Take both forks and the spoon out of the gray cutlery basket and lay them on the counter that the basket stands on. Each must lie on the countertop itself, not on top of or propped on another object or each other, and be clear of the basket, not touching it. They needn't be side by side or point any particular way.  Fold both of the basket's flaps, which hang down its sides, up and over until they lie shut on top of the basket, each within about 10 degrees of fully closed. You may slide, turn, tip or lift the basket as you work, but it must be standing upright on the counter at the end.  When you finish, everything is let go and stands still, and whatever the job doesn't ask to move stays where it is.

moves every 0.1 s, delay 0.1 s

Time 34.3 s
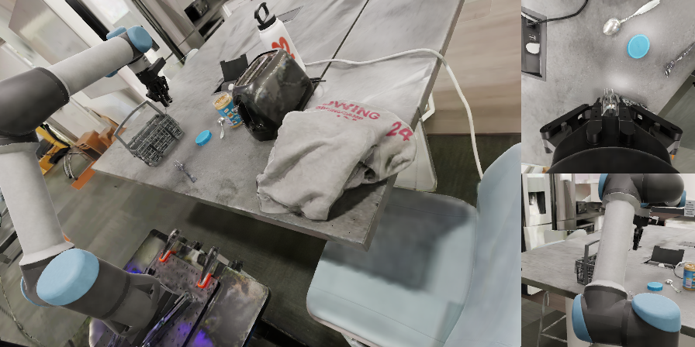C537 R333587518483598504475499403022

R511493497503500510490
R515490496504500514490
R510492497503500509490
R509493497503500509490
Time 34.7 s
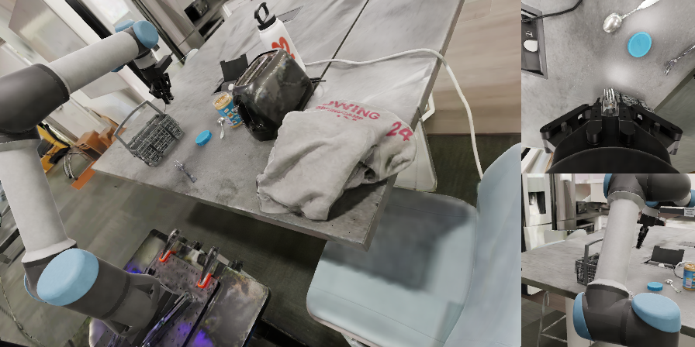C537 R337585517468595508475500403022

R509493497502500508490
R511492496503500511490
R510492496503500510490
R507494498502500507490
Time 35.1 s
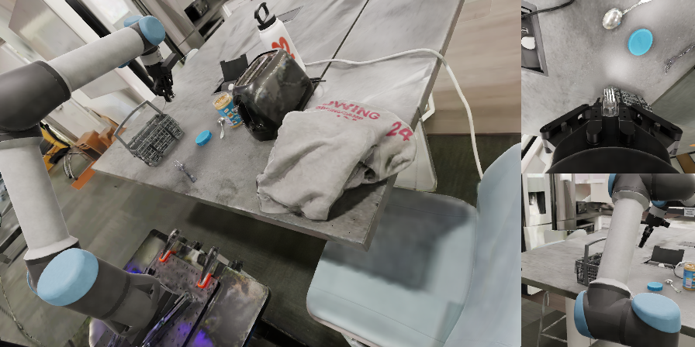C537 R340584516458590510475499403022

R507490498503500509490
R508487498504500512490
R509486497504500514490
R509486497504500514490
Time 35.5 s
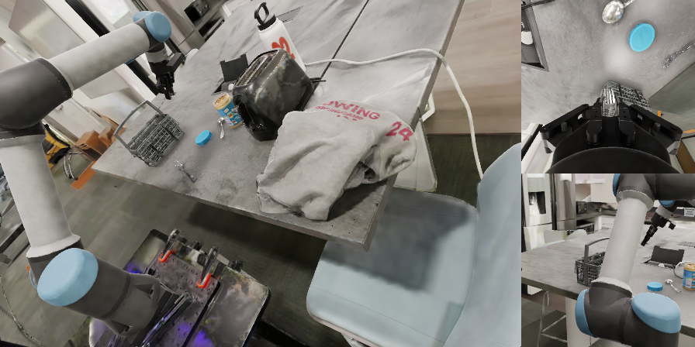C537 R342581515448585513475500403022

R509485497504500514490
R510486498504501514490
R506491499502500508490
R503497500501500503490
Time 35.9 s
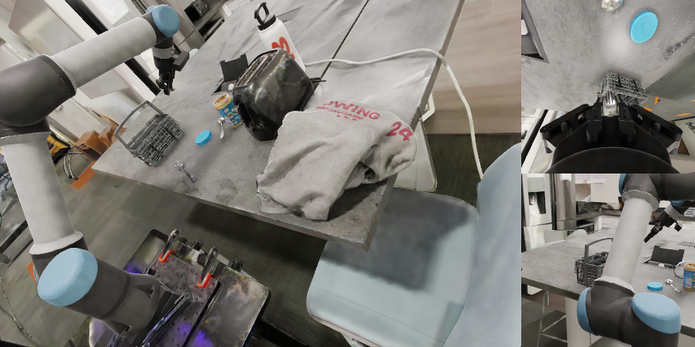C537 R344576514435574516475500403022

hold
hold
hold
hold
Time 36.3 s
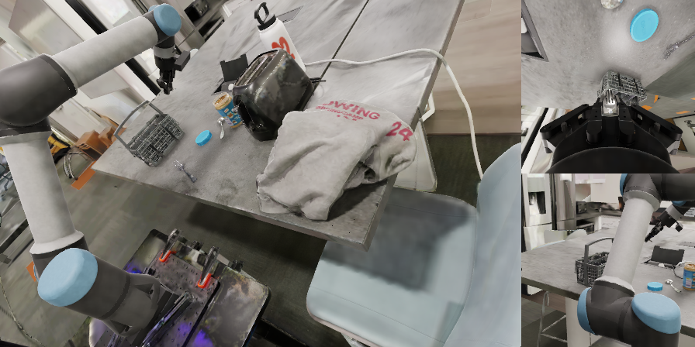C537 R345576514434573517475500403022

R503502499
R507509495500502500490
R513520488500505500490
R519531479500507500490
R522538471500509500490
R522543463500510500490
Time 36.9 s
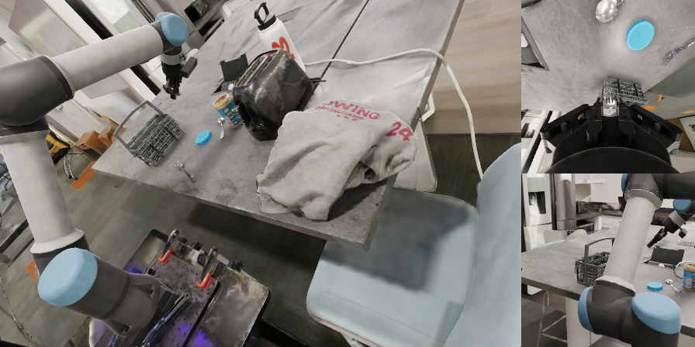C537 R350584509435573520470500405021

R520546455500512500490
R517547448501512500490
R512546443501513500490
R506543440500513500490
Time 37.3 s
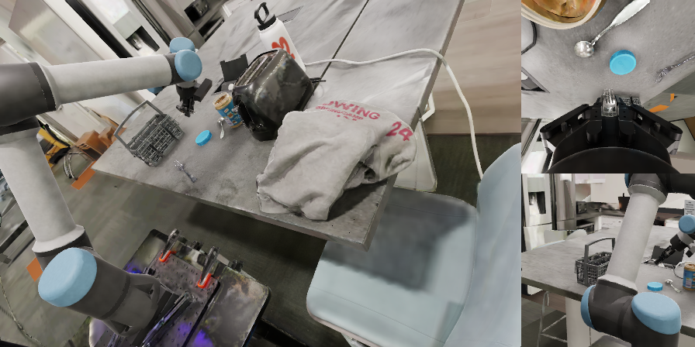C537 R357601493438573529457500410022

R500538440500512500490
R495533442500511500490
R492527447501510500490
R490521455500509500490
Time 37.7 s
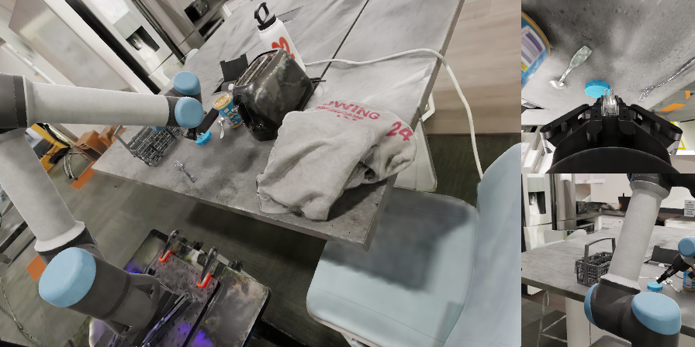C537 R357616472443573538444499417021

R491514466500507500490
R494508479500504499490
R498502490
R500499497
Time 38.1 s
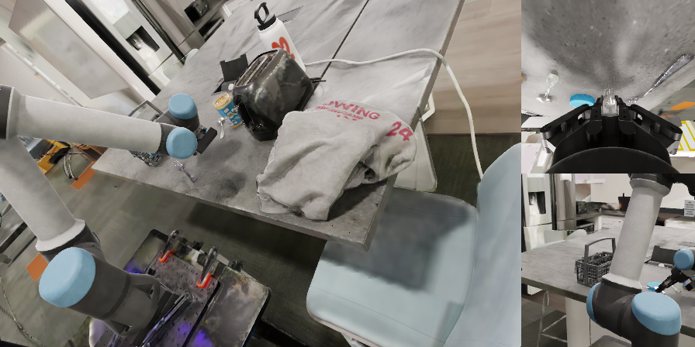C537 R354621461446573542438499422021

hold
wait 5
R500506500
R500512500
R499512500
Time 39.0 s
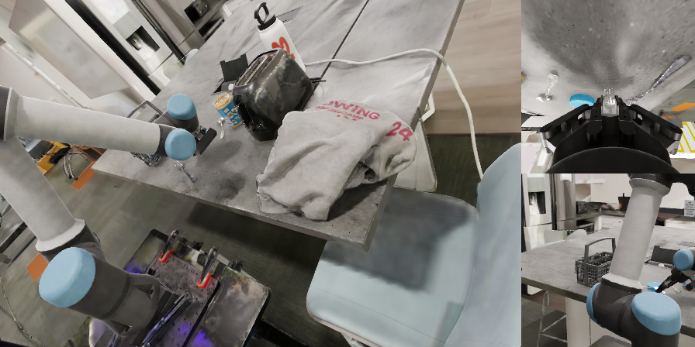C537 R354621460447573542438500422021

R499507500
R499503500
R499503500
R499503500
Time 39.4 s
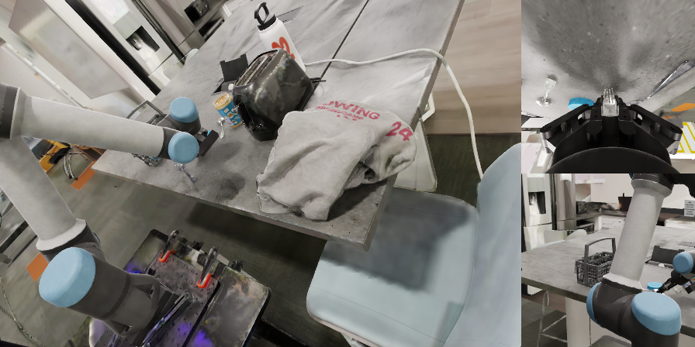C537 R354623460447573543438500422021

R499503500500500501515
R499504500500500501515
R499502500500500501515
R500501499500500500510
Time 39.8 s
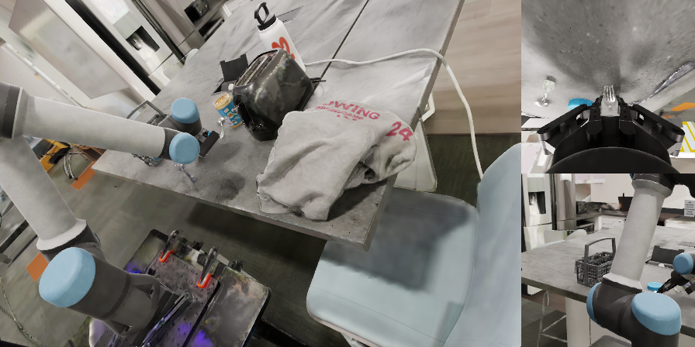C537 R354624460447573543438500422031

R500494499
R500488500
R500482501
R501486501
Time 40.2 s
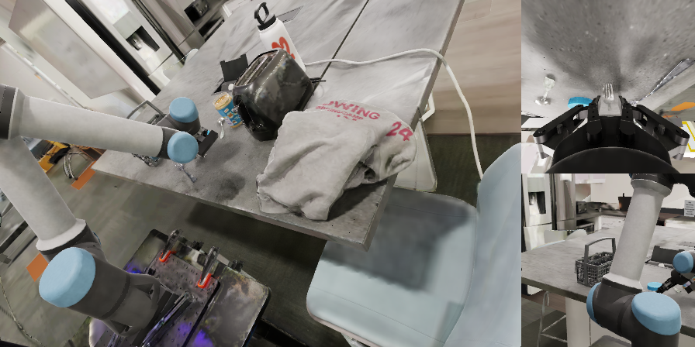C537 R354622460446573542438500422036

R498488501503500492540
R494488502505499485540
R494490502505499486540
R494489502505499485537
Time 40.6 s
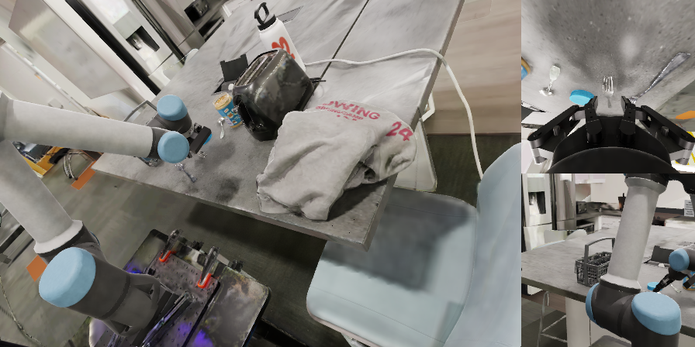C537 R352618460454577545439509422054

R494489501506500484526
R494490501505500485515
R494490501505500486500
R493489501505500484500
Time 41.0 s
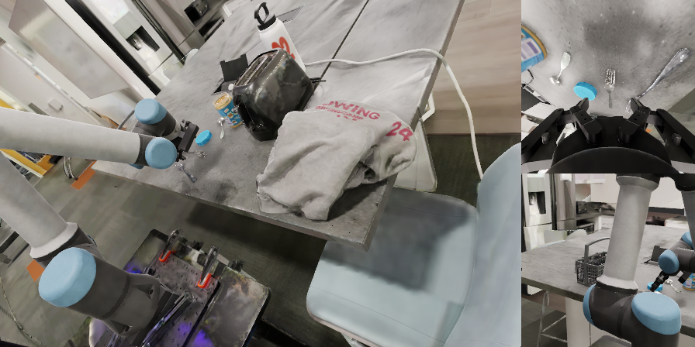C537 R351615460468581550442525423085

R493490501505500486500
R493490501505500486500
R492489501506499484500
R492490500505499486500
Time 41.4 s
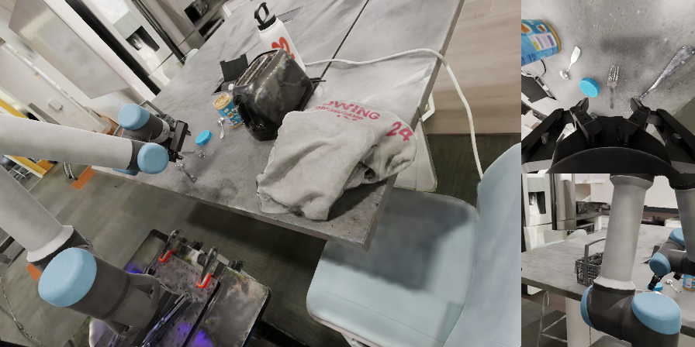C537 R348612461483582555448540425085

R497495500502500493500
hold
hold
hold
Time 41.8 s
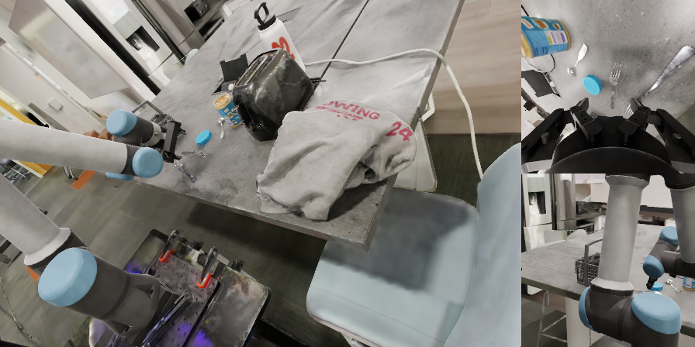C537 R347610460490581557452546426085

hold
R498500502500499499500
R494502504499499496500
R488506507499497492500
R483508511498497487500
R477509514498496484500
